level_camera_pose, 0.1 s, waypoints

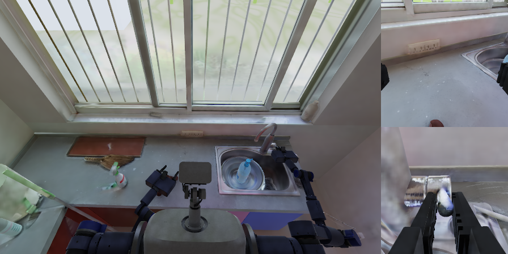R 660 1099 783, 1 35 94, 100 0 -2, 11. L -130 965 526, 48 18 86, 87 0 -49, 81. Camera 1215, -1 74 68, 100 1 0
R665775446501535594600500498011 L468741382548518586587500451081

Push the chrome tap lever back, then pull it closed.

R665776445500537593600501500006 L468741382548517586587500451082
